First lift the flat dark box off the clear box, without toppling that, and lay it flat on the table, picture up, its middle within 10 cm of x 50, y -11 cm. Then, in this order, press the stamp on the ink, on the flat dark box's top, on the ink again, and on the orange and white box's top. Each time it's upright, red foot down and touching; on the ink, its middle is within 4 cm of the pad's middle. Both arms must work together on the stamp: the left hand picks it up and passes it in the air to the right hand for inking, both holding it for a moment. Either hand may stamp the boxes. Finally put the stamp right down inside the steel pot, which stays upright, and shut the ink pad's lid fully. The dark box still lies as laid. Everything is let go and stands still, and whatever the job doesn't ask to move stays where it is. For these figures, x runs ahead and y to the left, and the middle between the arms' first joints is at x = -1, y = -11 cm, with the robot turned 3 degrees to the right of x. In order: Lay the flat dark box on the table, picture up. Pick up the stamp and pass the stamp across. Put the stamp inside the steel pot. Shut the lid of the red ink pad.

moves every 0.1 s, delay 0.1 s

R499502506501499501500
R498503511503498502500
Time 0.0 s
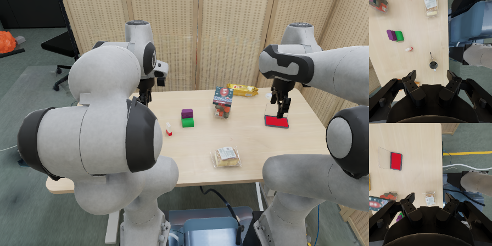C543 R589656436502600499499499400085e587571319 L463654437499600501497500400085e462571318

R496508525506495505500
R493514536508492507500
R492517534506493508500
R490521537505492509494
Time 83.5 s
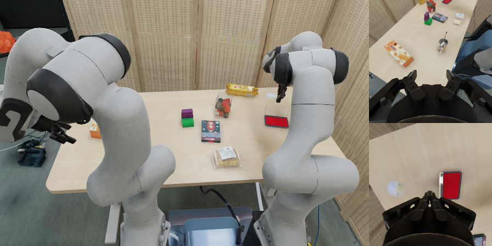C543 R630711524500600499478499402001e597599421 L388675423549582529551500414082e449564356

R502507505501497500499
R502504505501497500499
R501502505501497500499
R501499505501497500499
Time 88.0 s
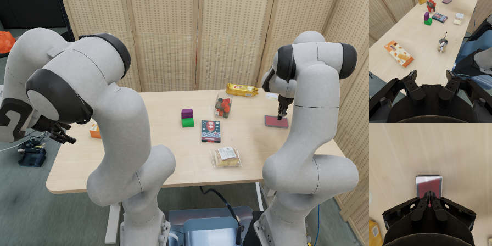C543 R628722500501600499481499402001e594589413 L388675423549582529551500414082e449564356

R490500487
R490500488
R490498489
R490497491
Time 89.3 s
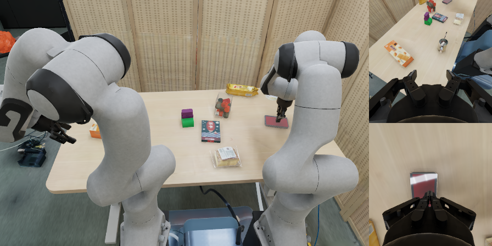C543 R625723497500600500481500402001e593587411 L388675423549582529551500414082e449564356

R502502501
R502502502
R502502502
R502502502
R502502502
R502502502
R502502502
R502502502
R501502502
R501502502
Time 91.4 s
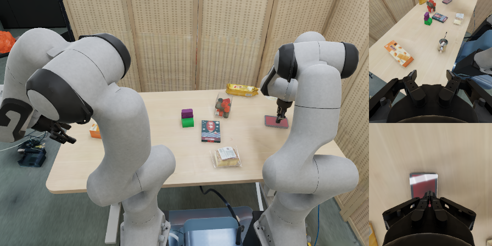C543 R626725497500600500481500402001e594588412 L388675423549582529551500414082e449564356

R500508500
R500500500
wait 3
R500496500
R500491500
R500477500
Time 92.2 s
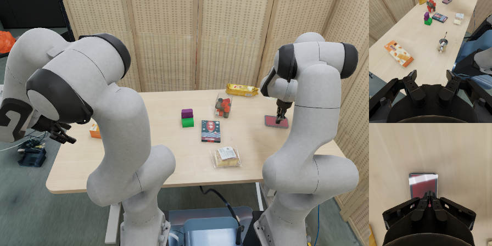C543 R626725497500600500481500402001e594588413 L388675423549582529551500414082e449564356

R500464499
R499446496
R499431492
R499424490498500499514
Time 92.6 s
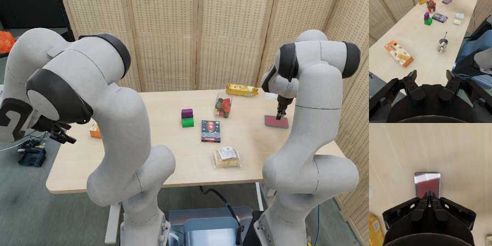C543 R626719499499600501482501402001e594586410 L388675423549582529551500414082e449564356

R499423488498500499509
R498431486498501498540
R498439486497502498537
R498452486497502498540
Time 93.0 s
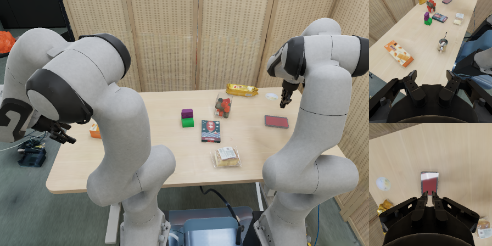C543 R626698500498600502483502401019e594578401 L388675423549582529551500414082e449564356

R499461487497502497540
R500472488497502497540
R500479488497502497534
R500486488497502497521
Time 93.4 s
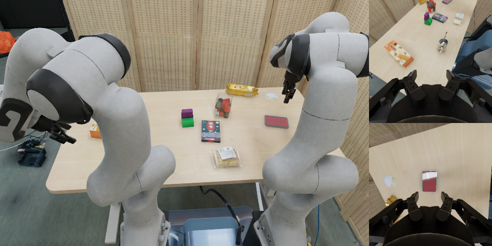C543 R626687500498600502484502401070e594574395 L388675423549582529551500414082e449564356

R500490488497503497509
R500492487497503497500
R500492487497503497500
R500492487497502497500
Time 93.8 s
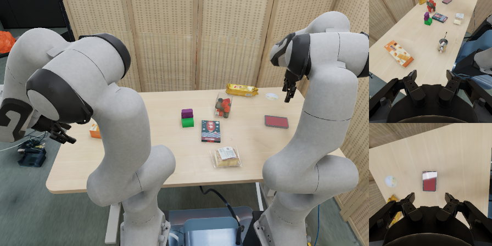C543 R626686500498600502483502401085e593574395 L388675423549582529551500414082e449564356

R500492487497502498500
R499493489498502498500
R499494492
R499498494
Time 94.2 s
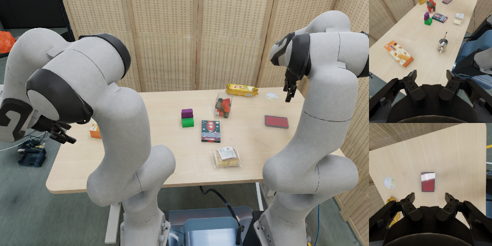C543 R626685498500600500482500402085e593573394 L388675423549582529551500414082e449564356

R499500495
R500502497
R500502499
R501501501
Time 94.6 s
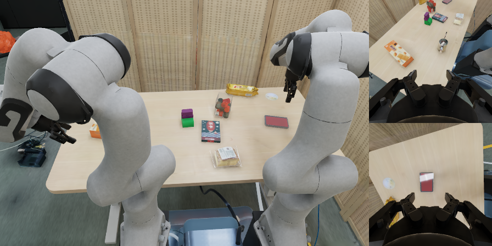C543 R626684496500600499481500402085e593573392 L388675423549582529551500414082e449564356

R501501503
R501500503
R501500503
R501500503
R501500503
R501500502
R500500502
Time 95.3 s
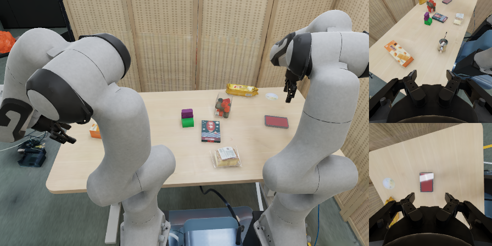C543 R626684496501600500481500402085e593573392 L388675423549582529551500414082e449564356

hold
hold
hold
hold
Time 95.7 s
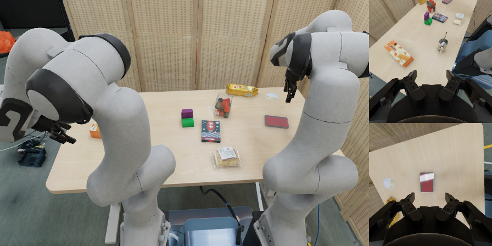C543 R626684496501600500481500402085e593573392 L388675423549582529551500414082e449564356

hold
hold
hold
hold
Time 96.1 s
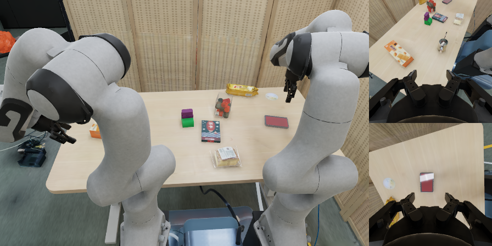C543 R626684496501600500481500402085e593573392 L388675423549582529551500414082e449564356

hold
hold
hold
hold
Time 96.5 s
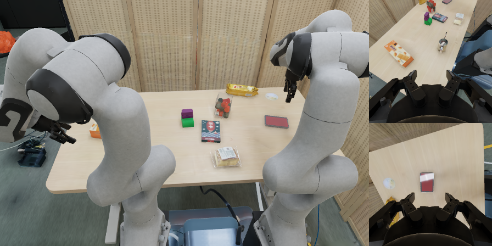C543 R626684497501600500481500402085e593573392 L388675423549582529551500414082e449564356

done
